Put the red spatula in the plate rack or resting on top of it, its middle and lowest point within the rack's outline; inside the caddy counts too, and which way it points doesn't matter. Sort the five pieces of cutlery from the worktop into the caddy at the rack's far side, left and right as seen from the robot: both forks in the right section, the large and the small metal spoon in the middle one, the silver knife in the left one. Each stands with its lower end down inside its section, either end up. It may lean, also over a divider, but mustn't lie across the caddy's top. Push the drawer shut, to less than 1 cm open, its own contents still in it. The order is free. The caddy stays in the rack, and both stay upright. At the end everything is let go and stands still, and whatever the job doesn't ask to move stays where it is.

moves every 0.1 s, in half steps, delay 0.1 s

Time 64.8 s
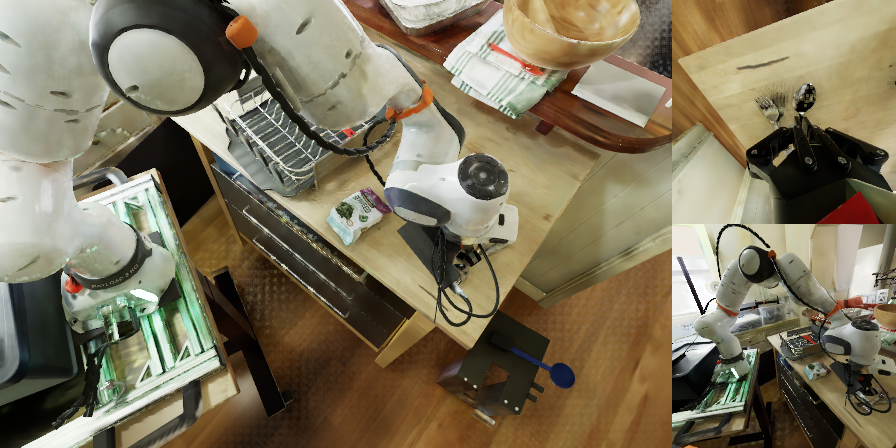C563 R564684331515598512448498585008e461551333

R442366593523546533492
R427388619525552538492
R421406630524554542492
R420418632523556544492
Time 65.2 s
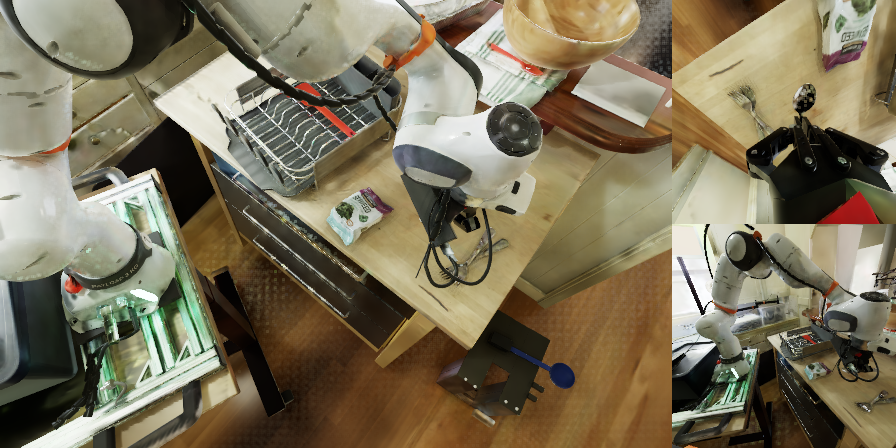C563 R558664347506597524468479592008e452541333

R425422631523558544492
R426422632523558548492
R428420635522556552492
R429422637518554557492
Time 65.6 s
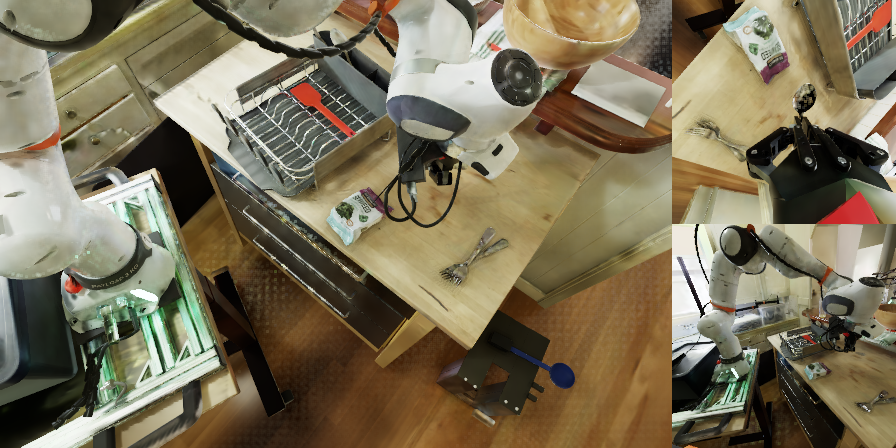C563 R547653368494593536499464593008e445536334

R433422641515552563492
R438426645511550567492
R442428647510546571492
R446434648507544572492
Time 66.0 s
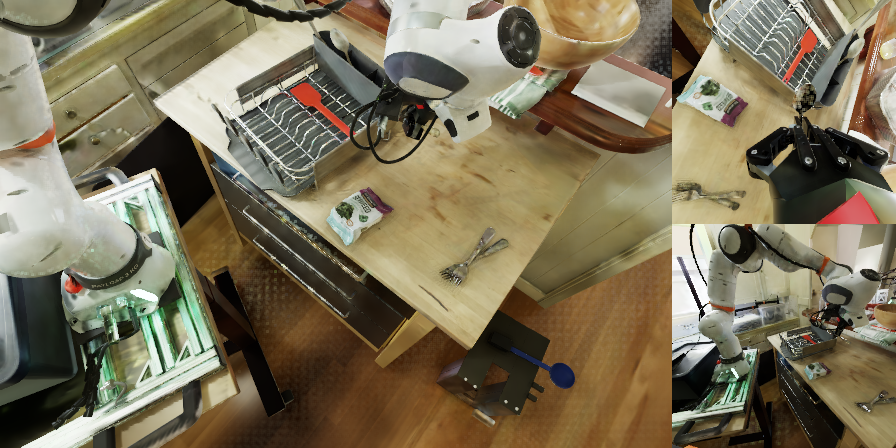C563 R534641390478584549533460585008e442534336

R449442650505542571492
R451458651501536567492
R451470655499530565492
R450482659495524559492
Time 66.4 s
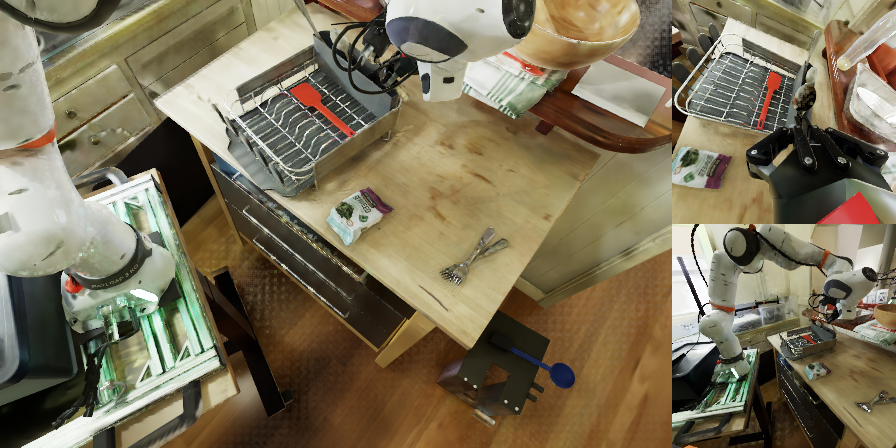C563 R523630413463571559561470574008e442536339

R449488661493518553492
R451496655491512548492
R453500651491510544492
R466504620491506537492
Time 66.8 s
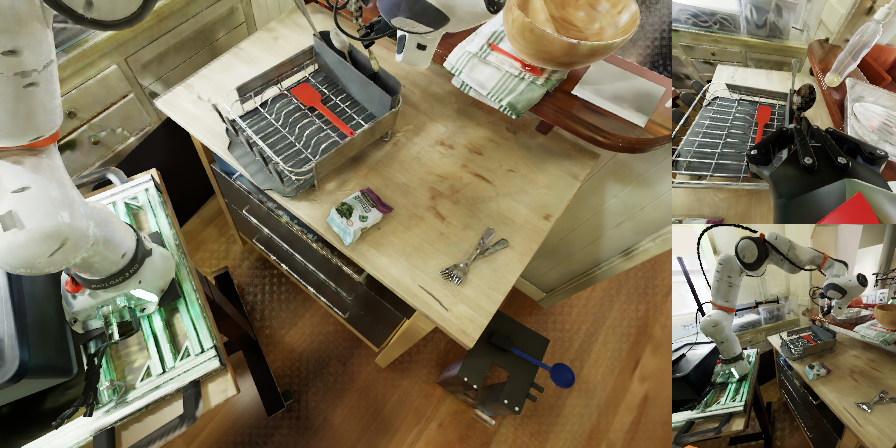C563 R513626437453562563572486568008e444540345

R479506593492504531492
R496508552494502521492
R509508525496502516492
R514508508495502511492
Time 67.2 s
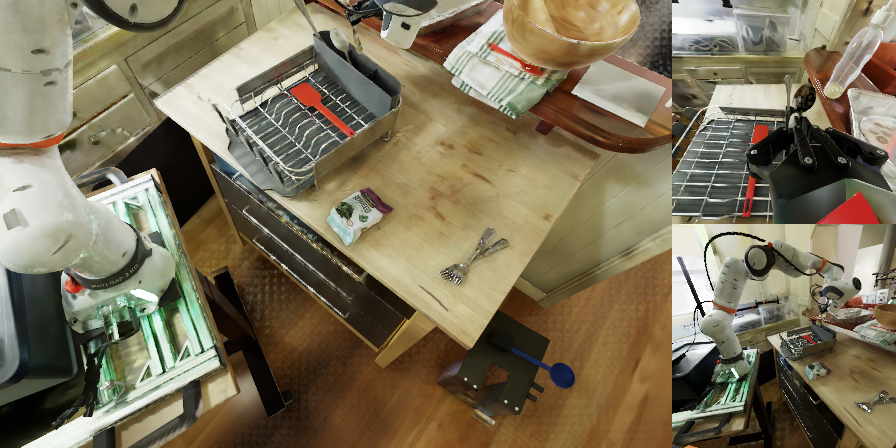C563 R507626451448557563574495567008e446544350

R514506503495502511492
R513506501495500511492
R513506501495500511492
R514506502497500507492
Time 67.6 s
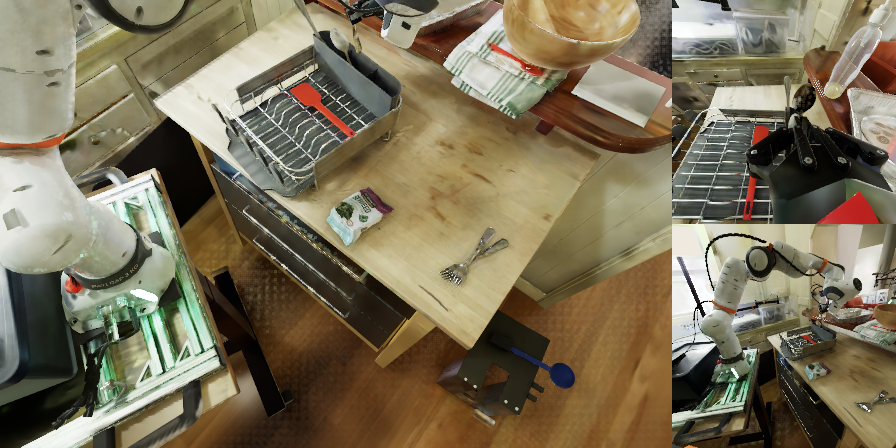C563 R507626451447557563575497566008e447545351

R514504503
R509500504
R503496503
R499494502
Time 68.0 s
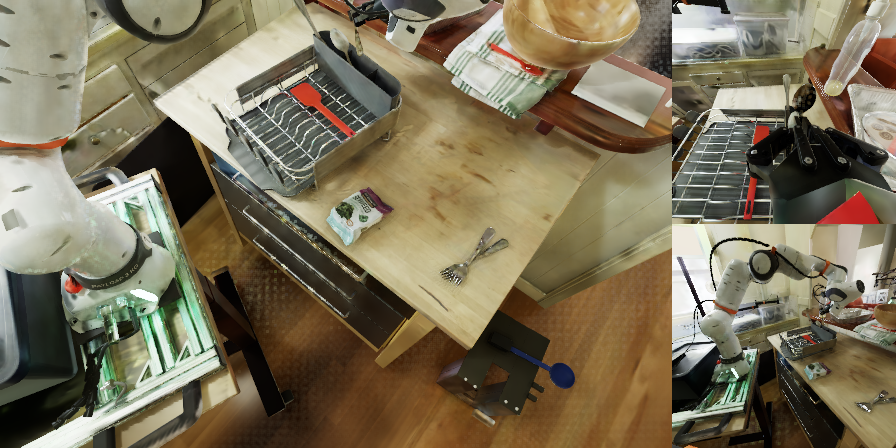C563 R509627451445556562575500566008e449548352

R498496499
R496498498
R496500498
R494500498
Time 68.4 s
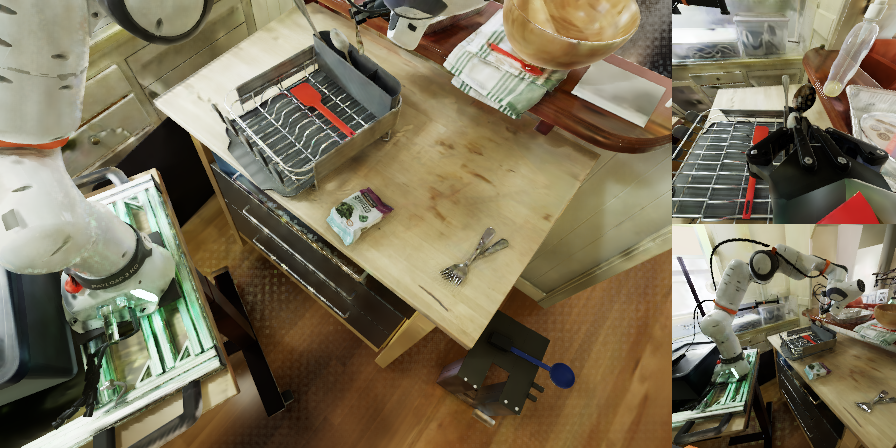C563 R510627451445556562575500566008e449548352

R494500498
R494500498
R496500498
R497500497
R497500497
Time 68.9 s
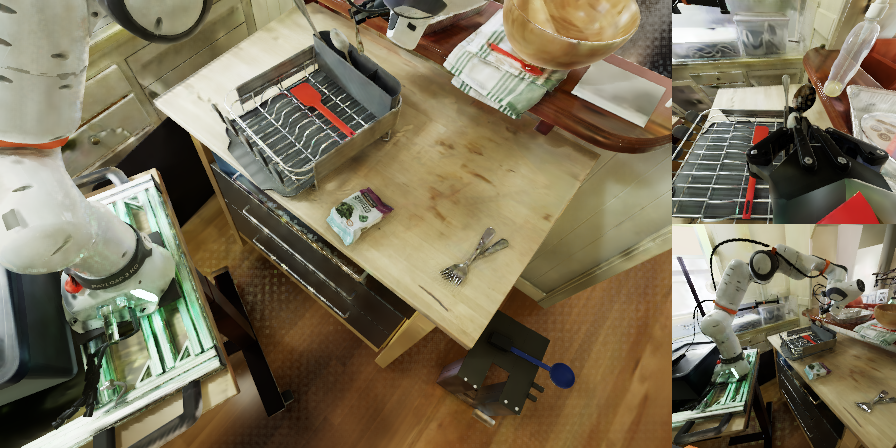C563 R509627452445556562575500566008e449548352

R497500497
R497498497
R497498497
R498496499
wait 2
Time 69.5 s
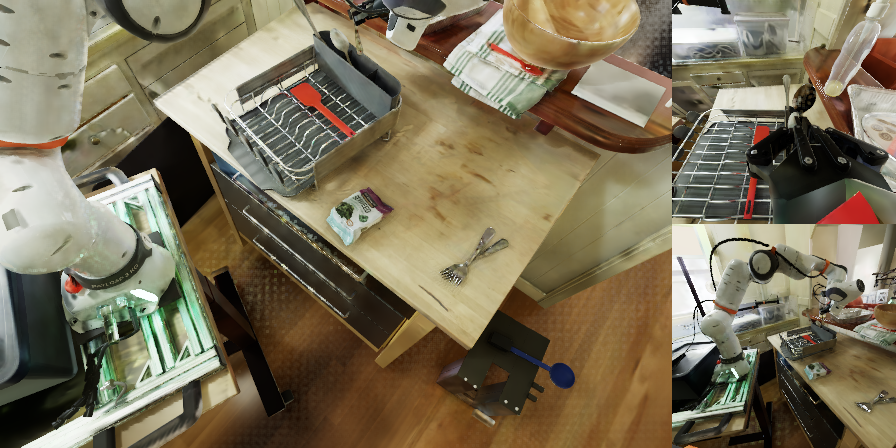C563 R509627451445556562575500566008e449548352

hold
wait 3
R505524498
R509546495
R515572491
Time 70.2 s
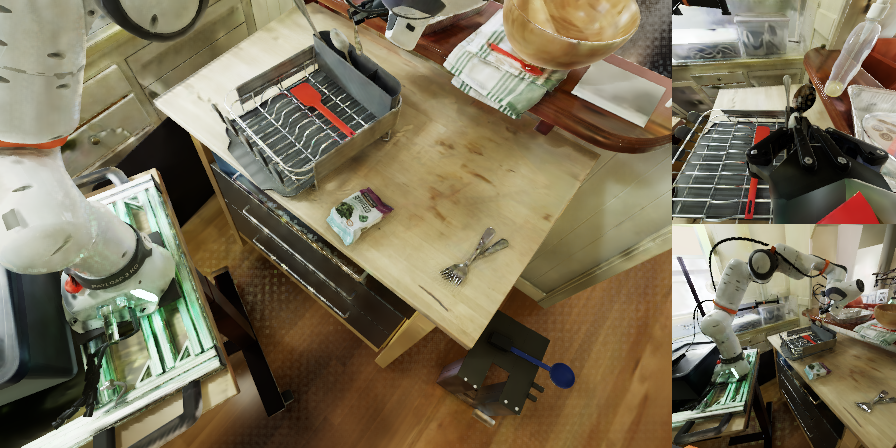C563 R509627451445556562575500566008e449548352

R520592489
R522596489
R523592492
R524578495
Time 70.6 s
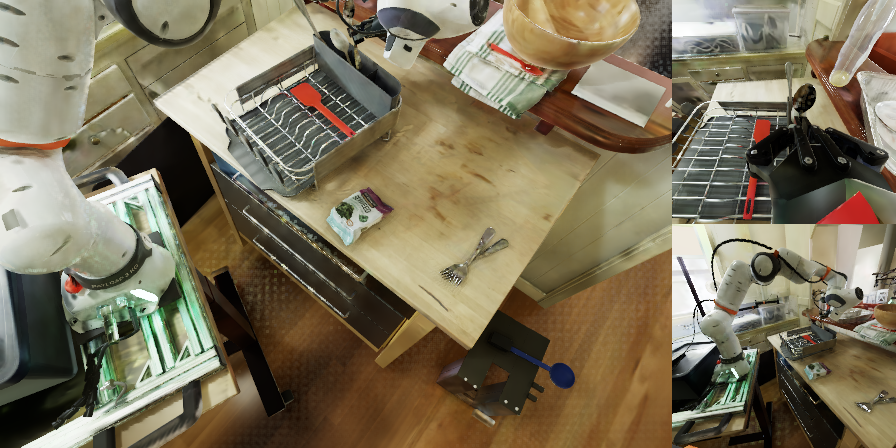C563 R509638448445556562575501566008e450550353

R523564496
R522552500
R521546502
R519532506503500497521
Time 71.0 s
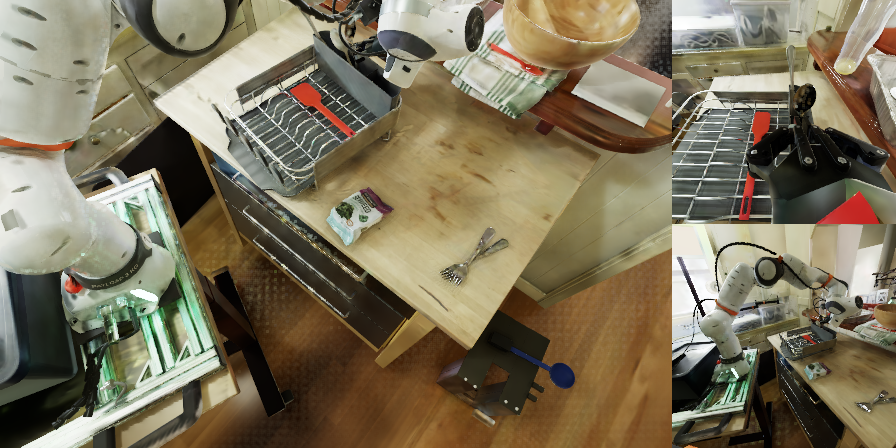C563 R510647447445556562575501566008e453554354

R519522508503500497521
R518512509503500497520
R516508509503500499512
R514508508
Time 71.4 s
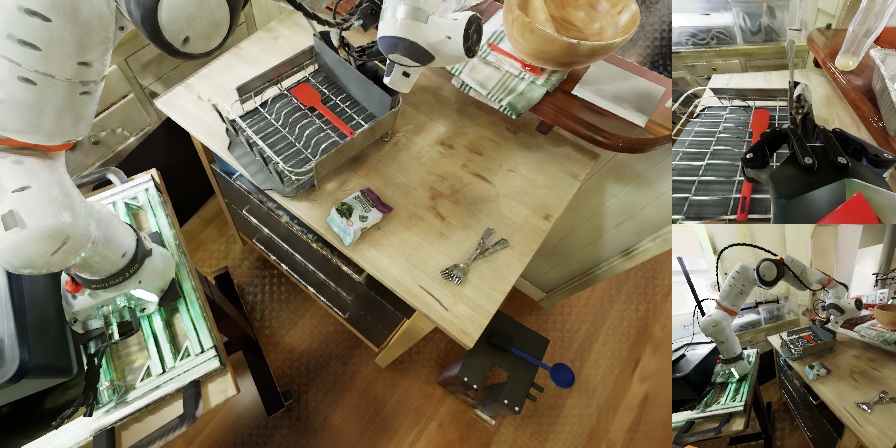C563 R511649446446557562576501566027e453555354

R514508508
R512508507
R507506505
R503504503
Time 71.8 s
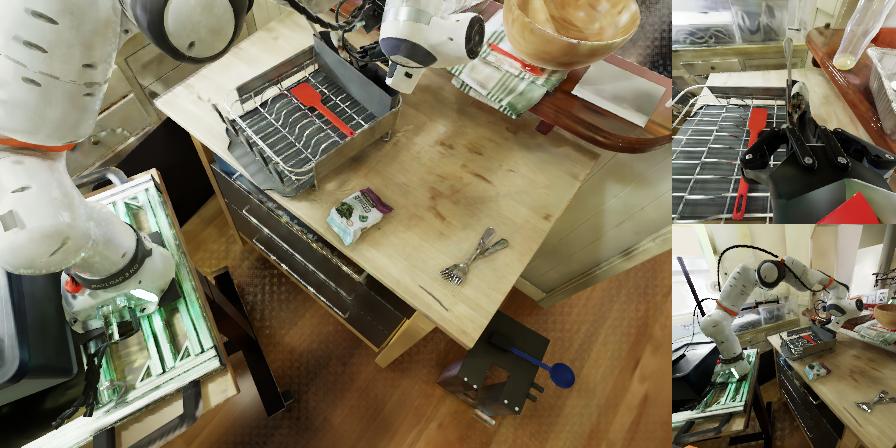C563 R512650447446556563576500565029e454557354

hold
R497496501
R496496498
R496496498
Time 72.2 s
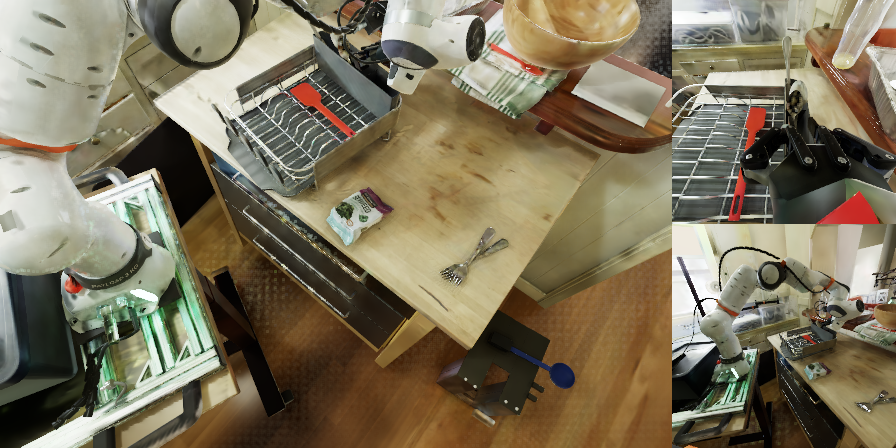C563 R513651448446556563576499566029e455558354

R497498497
R497498497
R497498497
R497498497
R497498497
R497498497
R497498497
R497498497
R497498497
R497498497
R497498497
R497498497
R497498497
R497498497
R497498497
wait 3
R507476488499498497500
R515452478500498494500
R533414457501496487500
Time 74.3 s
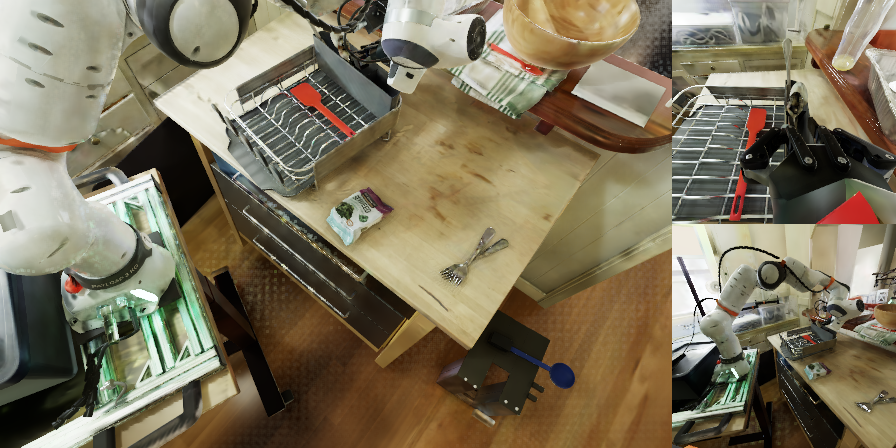C563 R513649447446556563575499566029e455557354

R547384439501494483500
R559404403498482467500
R569434375496470453500
R574480355496460440500
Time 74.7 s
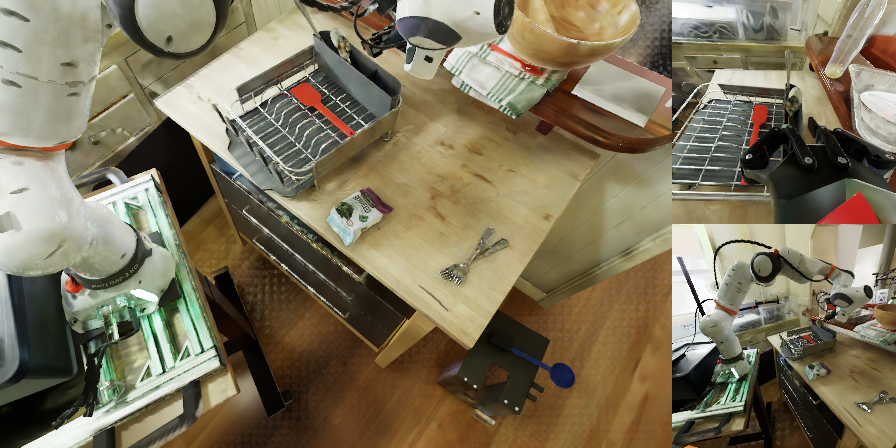C563 R520635437449561560572492569029e453550349

R575514349497454434500
R572536350497450434500
R574548351495450433500
R574554355495448438500
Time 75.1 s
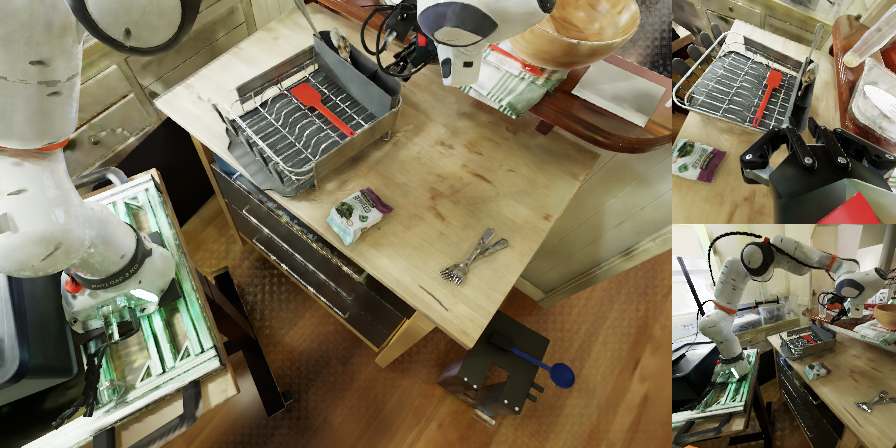C563 R531634413459577549551475583029e451545343

R576558358494446441500
R576562358491446449500
R579568360489446452500
R580572362489446459500
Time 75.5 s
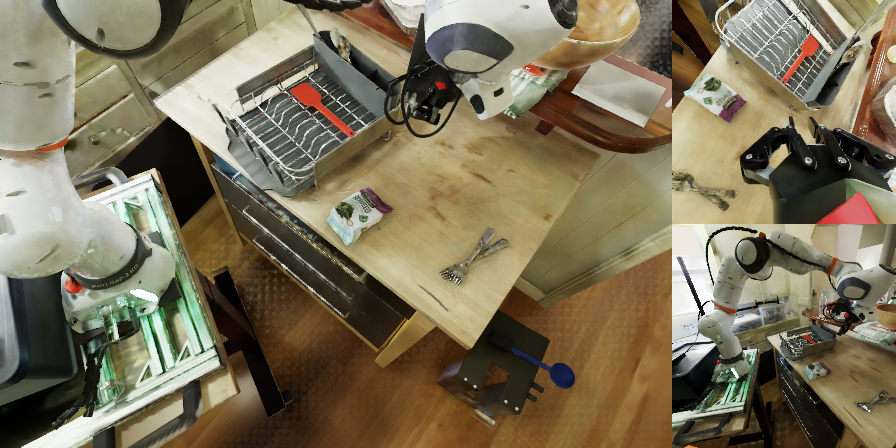C563 R542642390470588536521469593029e451543340

R583578366487444462500
R587586367487444464500
R591592369484444465500
R593594367484444465500
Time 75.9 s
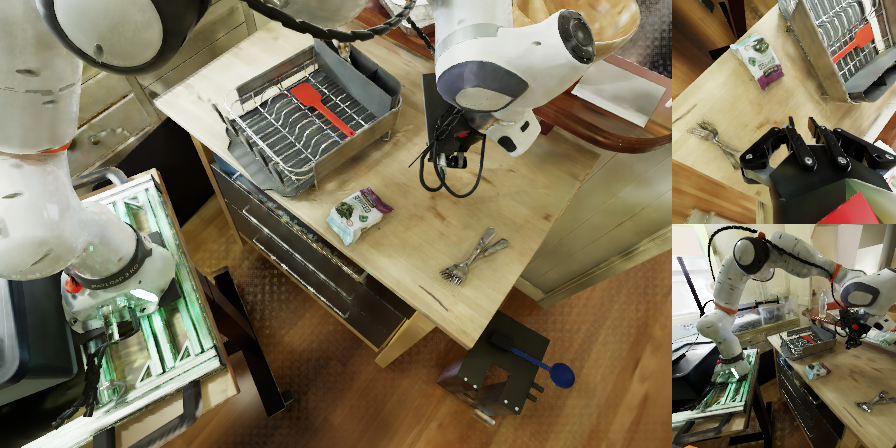C563 R551651367477594525493473596029e454545336

R595594368482444465500
R597590369481442466500
R598588367481442466500
R595590375482444469500
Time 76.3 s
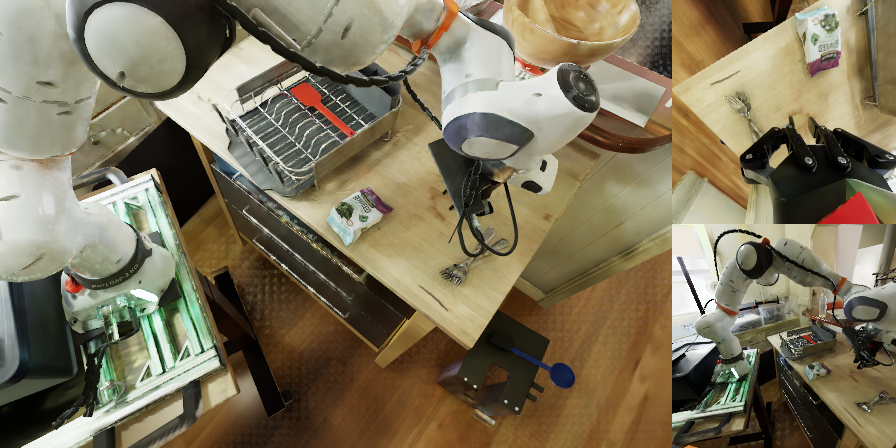C563 R561664346487598513466483593029e460550334

R594590383482446471500
R580582412485456479500
R567574441487462484500
R556550475490474487500
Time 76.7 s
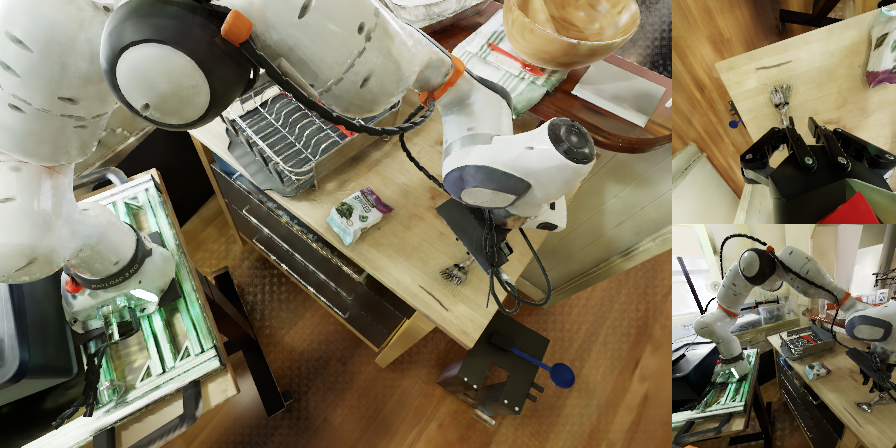C563 R569675327495600504446494584029e464556331

R548532498494480489500
R542516509495486491500
R539510511497488492500
R537508511497490492500
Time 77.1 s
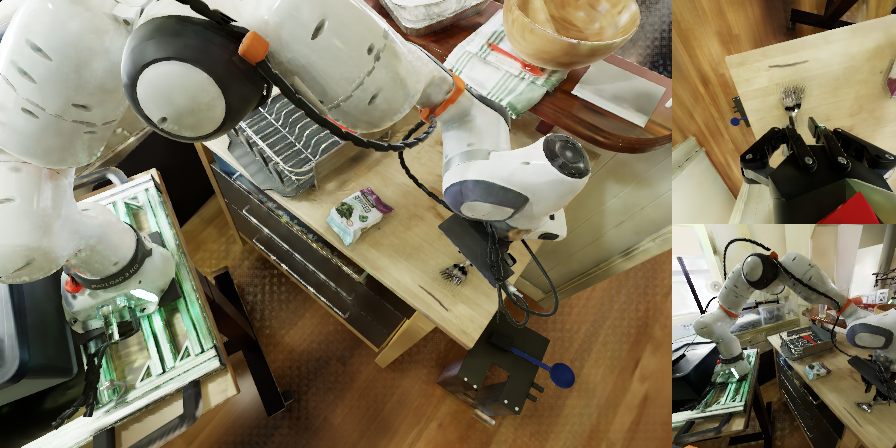C563 R571679324497600501442497581029e467559330

R534510512499490493500
R529512510498492495500
R519512506500494496500
R512508503
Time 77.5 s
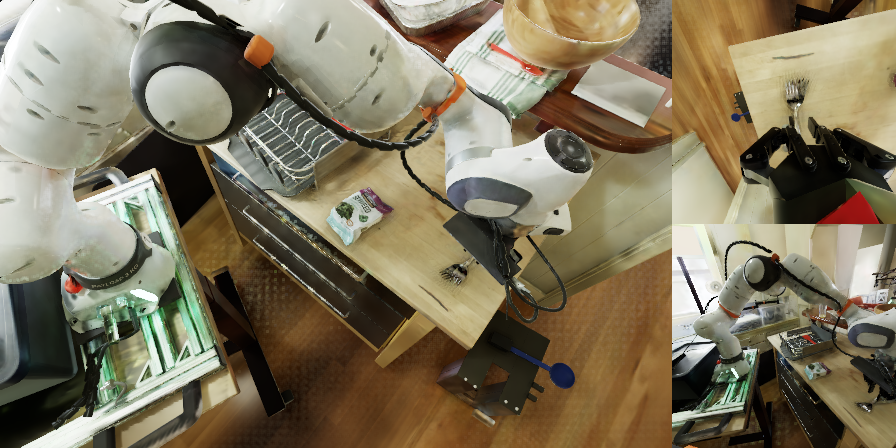C563 R574679325499600500439499579029e467561331

R504504500
hold
R498494499
R496494498
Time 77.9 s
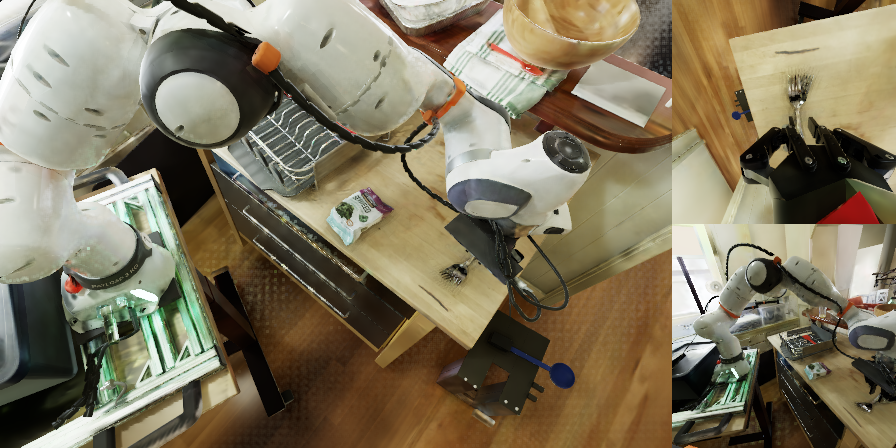C563 R576681325500600500438500578029e468562331

R496496500
R495496502
R495496502
R495496502
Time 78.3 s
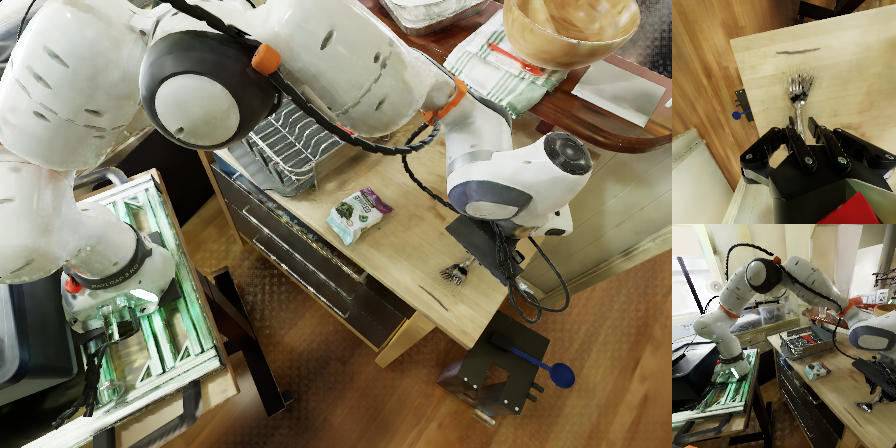C563 R576681325500600500438500578029e468562331

R495496502
R495496502
R496496500
R496496500
R494498500
R494498500
R493500501
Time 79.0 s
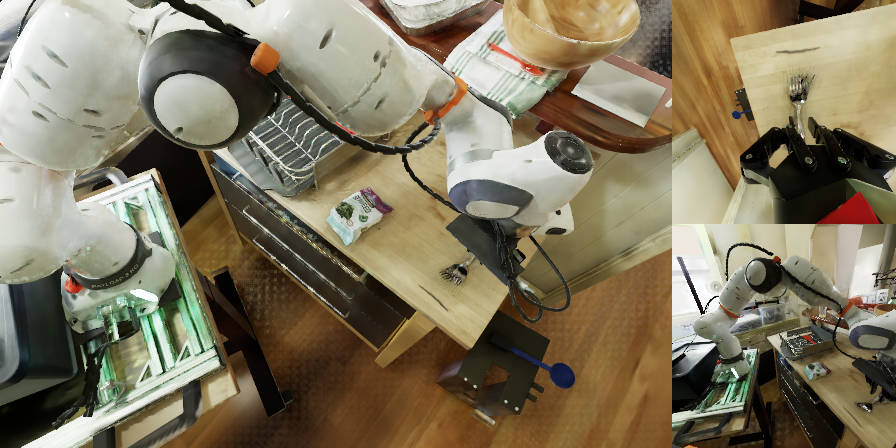C563 R576680325501600500438500578029e468562331

R493500501
R496500500
hold
hold
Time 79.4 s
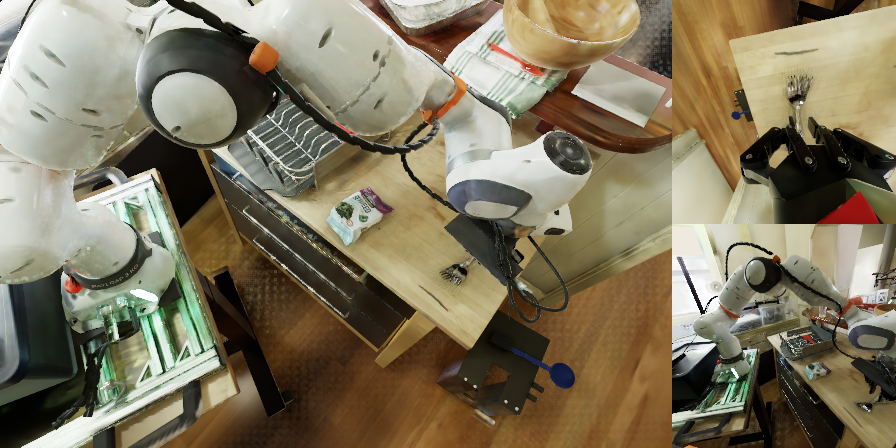C563 R575680325500600500438500578029e468562331

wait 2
R500518500
R499536502499502502500
R502552501
R506566500
R512566498
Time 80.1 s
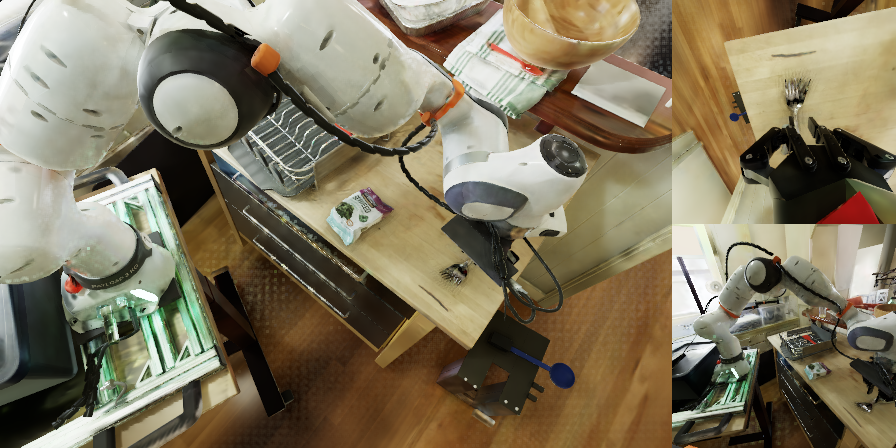C563 R573683326498600501438499578029e468562331

R518562499
R520548499
R523536501
R525524502
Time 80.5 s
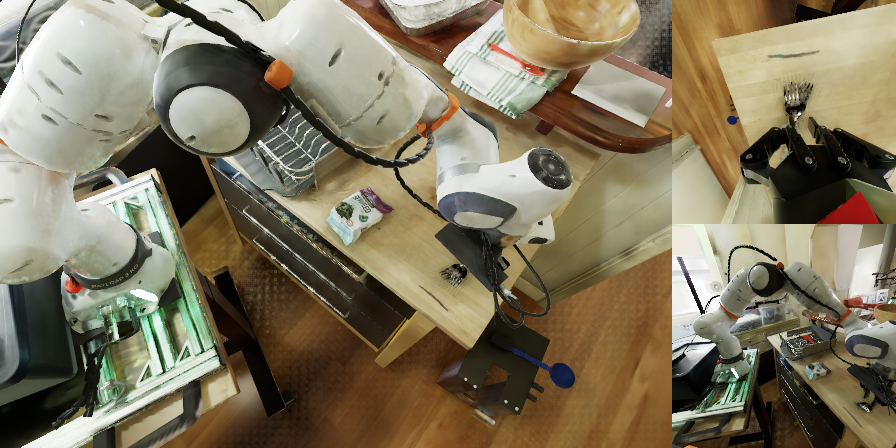C563 R572689325498600500438498578029e470565331

R525520502
R525520502
R525520502
R521520502
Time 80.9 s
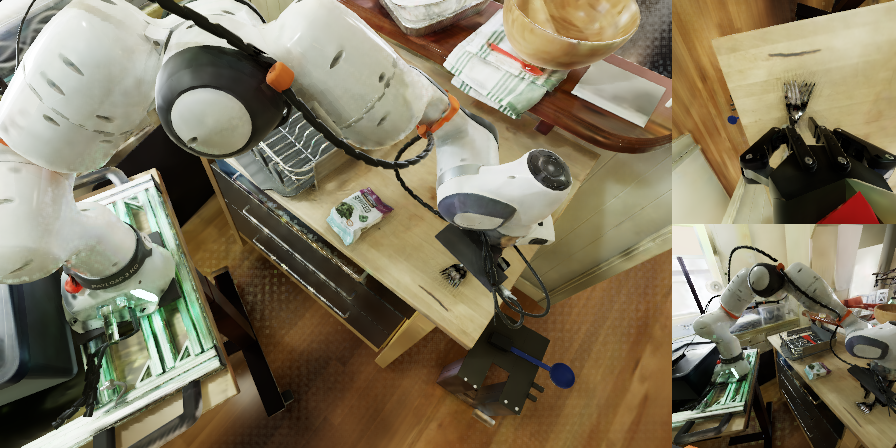C563 R573690325498600500438499579029e470566331

R516516502
R511506500499500497471
R506498500498500499471
R501498498500500500474
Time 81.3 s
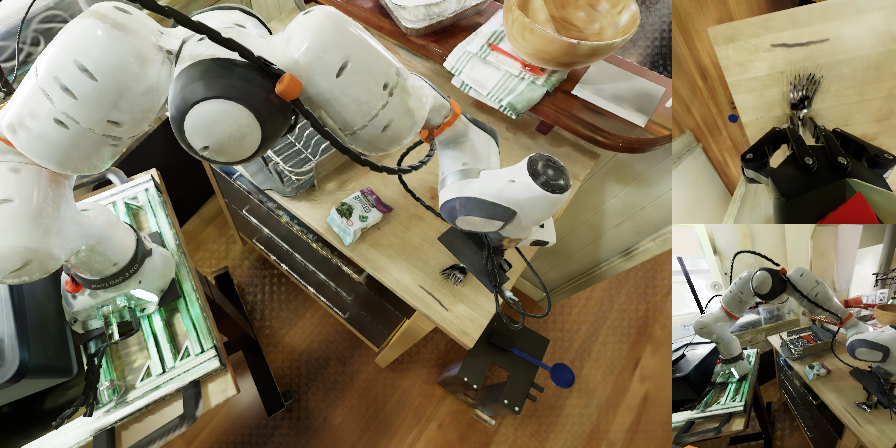C563 R575692326500600500438500579022e471569331

R496498498499500502483
R494498498499500502491
R494498500499500502491
R494498500499500502491
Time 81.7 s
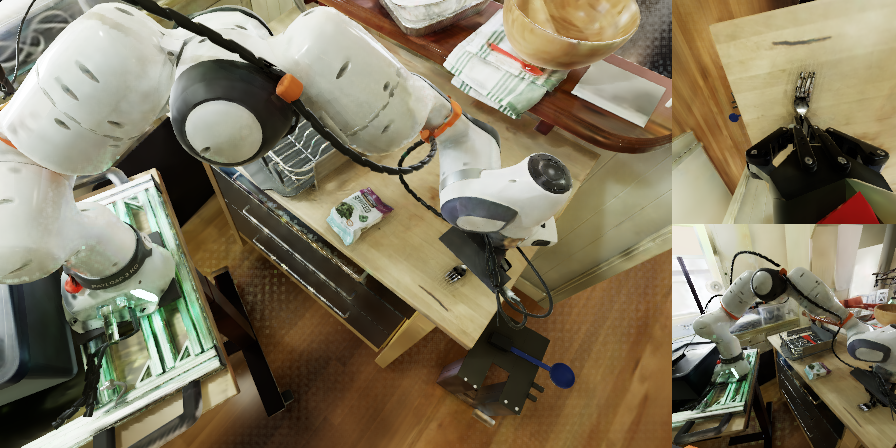C563 R576692326500600500438500579009e471569331

R494498500
R494498500
R494498500
R494498500
R494498500
R494498500
R494498500
R494498500
R494498500
R494498500
R494498498
R494498498
R496498498
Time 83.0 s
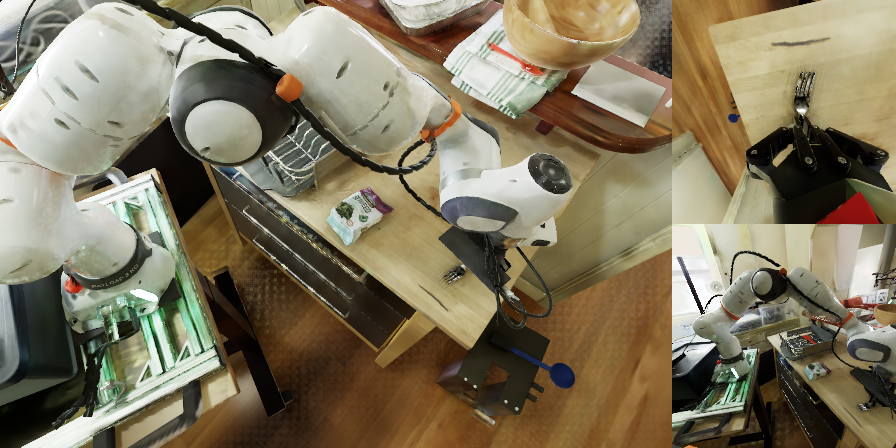C563 R575692326499600500438499579009e471569331

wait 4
R499472497502504501491
R499446497504508502491
R496400509507518505491
R494360521510526506491
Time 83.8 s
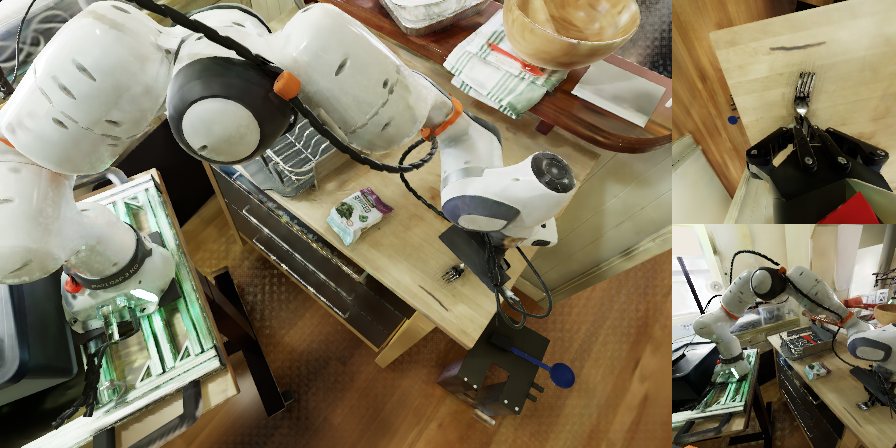C563 R574690325497600501440498580009e471567331

R478348558516540513491
R465352591520550519491
R453372621523556522491
R448390637525560523491
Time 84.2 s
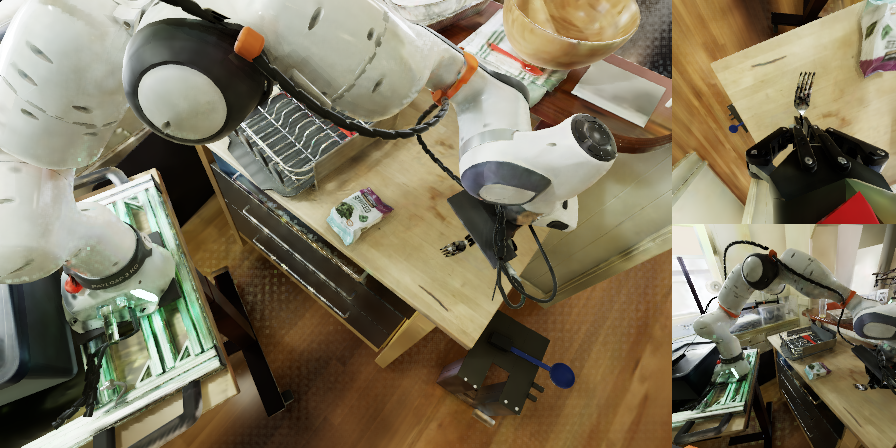C563 R570670332489599508457488590009e466558330

R446402642524562525491
R446408642525564528491
R444408641524564531491
R444406641522564535491
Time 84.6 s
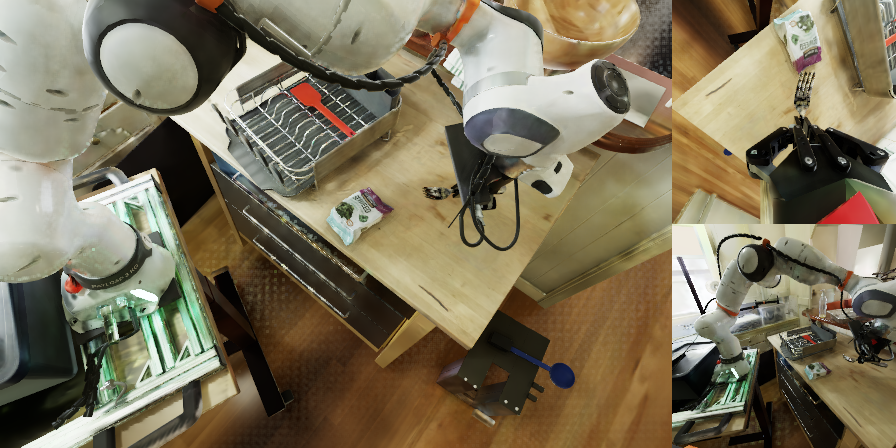C563 R560656353479595522490475596009e461551333

R443408643522562541491
R444408648520560545491
R446412648518558551491
R451412651518556555491
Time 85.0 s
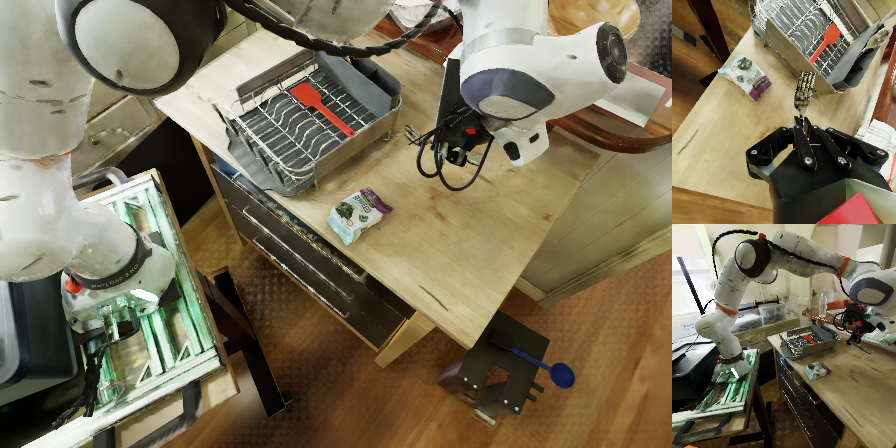C563 R549643373467587537526470592009e457548334

R455416652516552556491
R457422653514550555491
R458432656514544551491
R456442661511538548491
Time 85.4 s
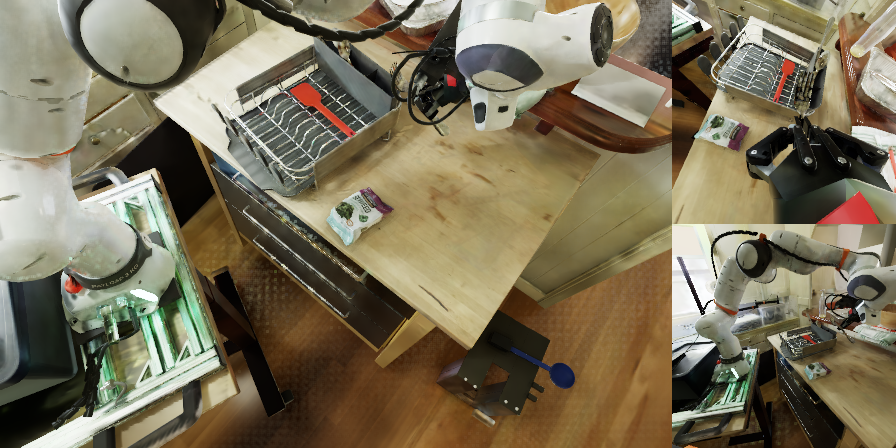C563 R538632395455573552556478580009e456547336

R453454662509530542491
R450464663507524540491
R451474657507520535491
R456482650506518533491
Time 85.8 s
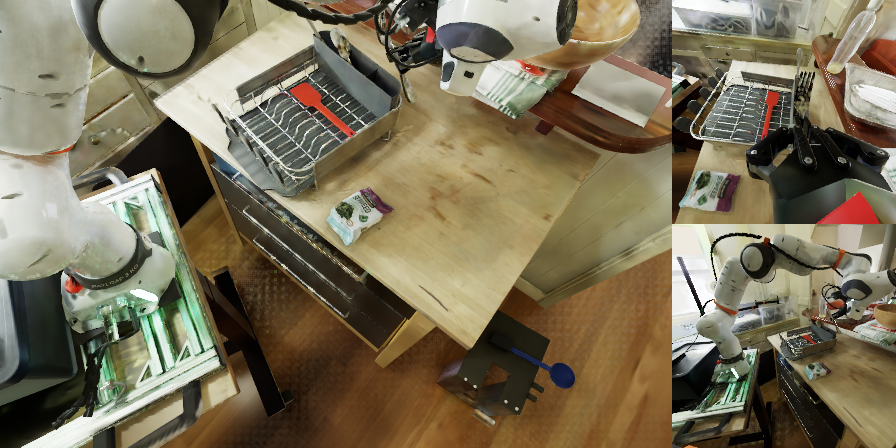C563 R527626418447561560570491571009e455547340

R474488621505514524491
R491492596506514518491
R515494563505512509491
R533494540507512503491
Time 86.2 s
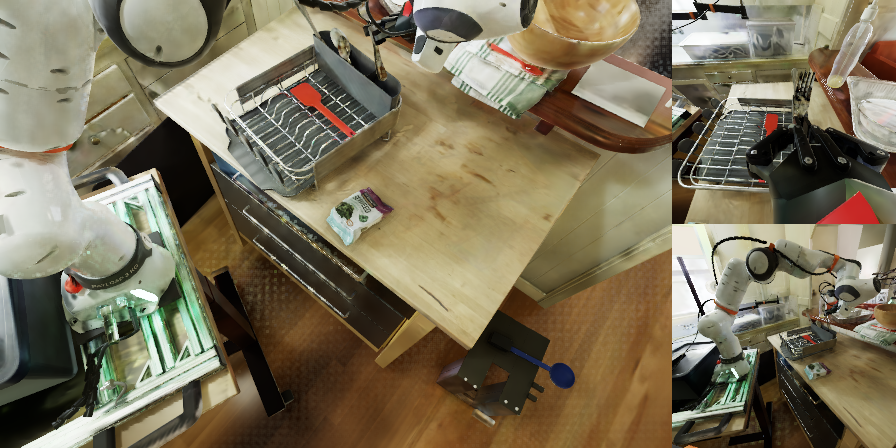C563 R516624434441553561573502569009e454549345

R541494526507512499491
R543494522508510497491
R543494522508510497491
R540494523508510497491
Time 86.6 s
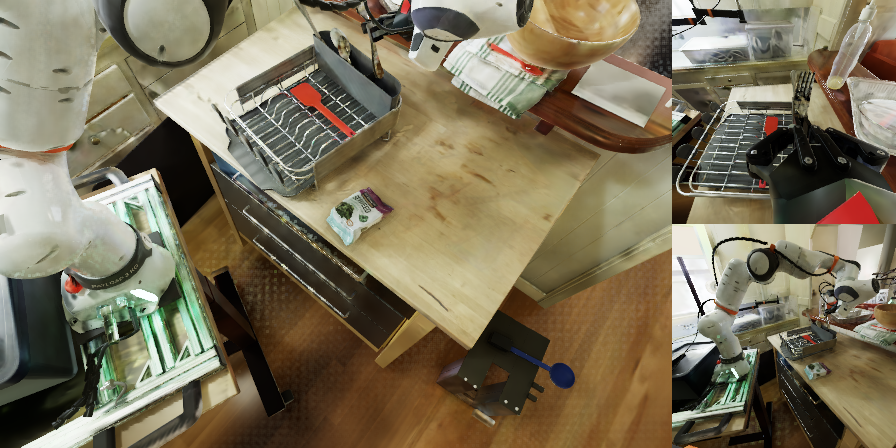C563 R516624435441552562573503568009e454549345

R535496519505508498491
R523500514505504498491
R511500509
R504500506
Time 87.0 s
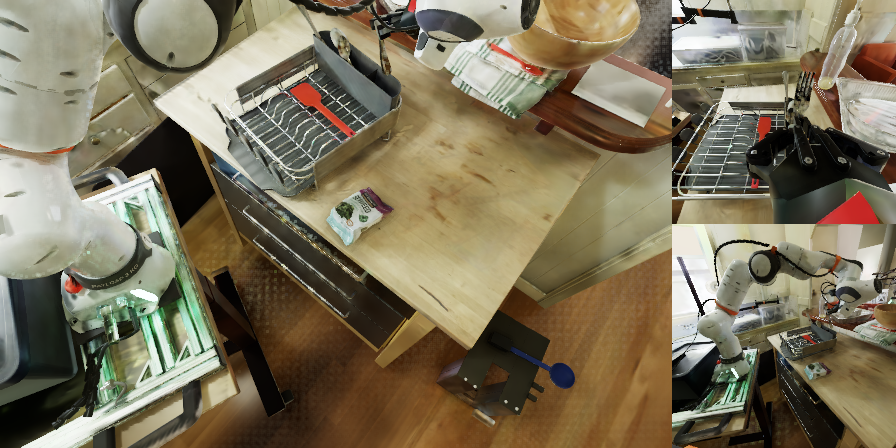C563 R521624438444551565576501565009e455551345

hold
hold
hold
R497500497
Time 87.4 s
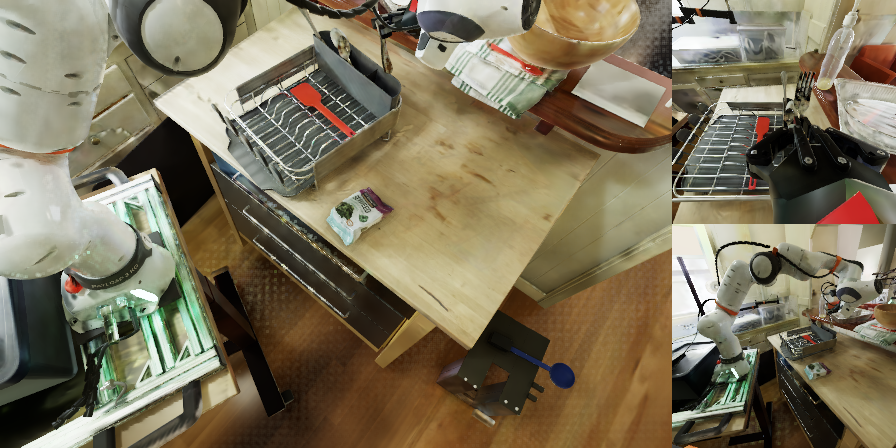C563 R521624438444551566576500565009e456552346

R497500497
R497500497
R497500497
R497500497
R497500497
R497500497
R497500497
R497500497
R497500497
R497500497
R497500497
R498526495
R499550491
R503578488
R507600488
R509604489
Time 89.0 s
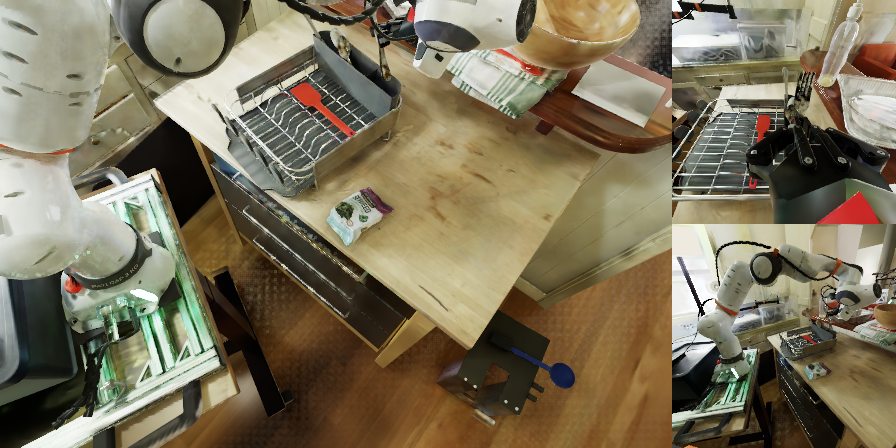C563 R521629437444551565576500565009e457553346

R510600491
R510582496
R511566500
R512554503
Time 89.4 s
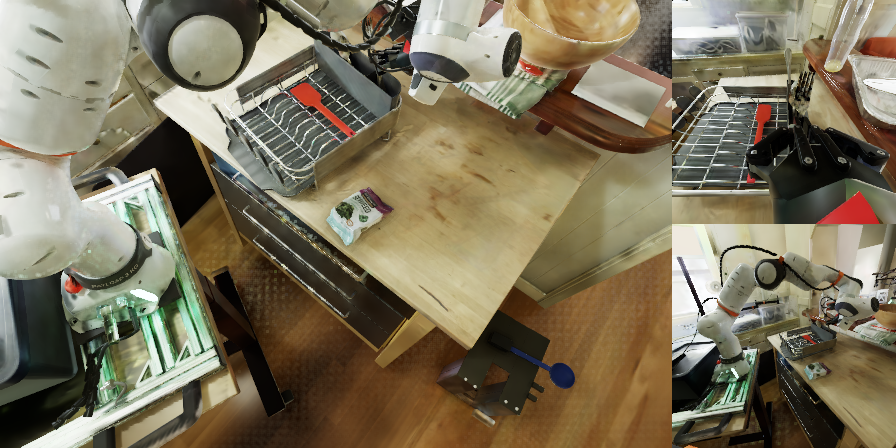C563 R521644434444551565576501565009e460557347

R513546505
R512532507501500498520
R513518510500500500520
R513508512503500499520
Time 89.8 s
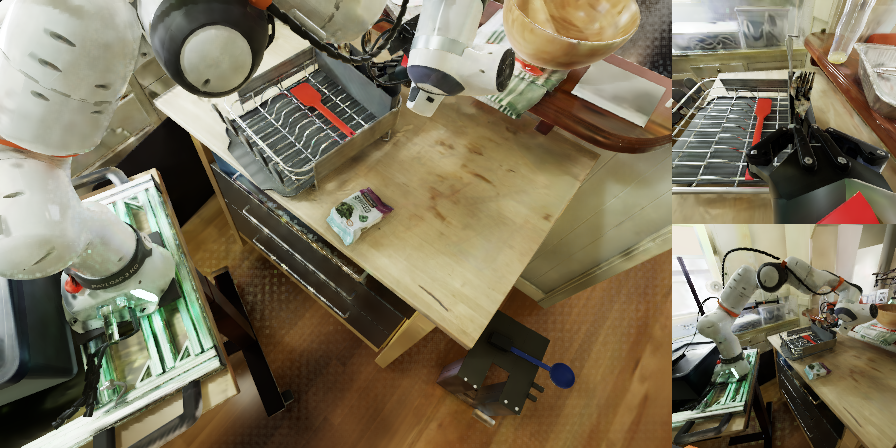C563 R521650433444552565576501565013e461560347

R513504512503500499512
R513504512
R513506512
R511506509
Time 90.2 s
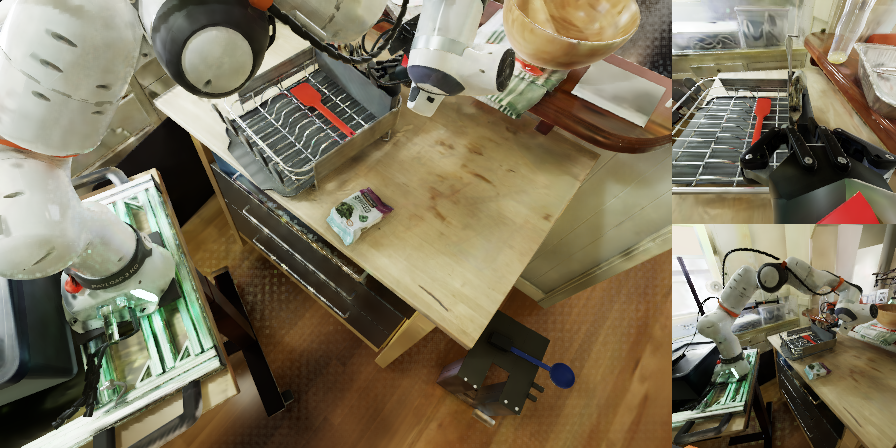C563 R522650434444552565576501565029e461561347

R508508507
R505506504
R503502503
R500500500
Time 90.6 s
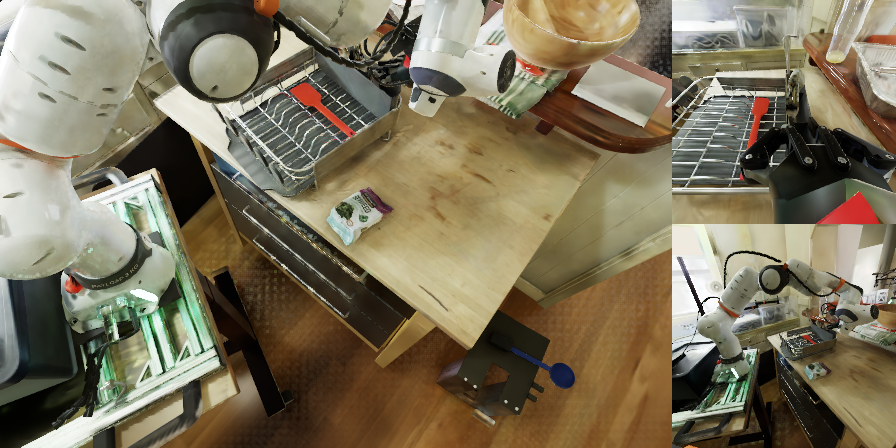C563 R523651435444551565576500565029e462562348

hold
R498496499
R496496498
R496496498
R496498498
R496498498
R496498498
R496498498
R496498498
R496498498
R496498498
R496498498
R496498498
R497498497
R497498497
R497498497
R497498497
R497498497
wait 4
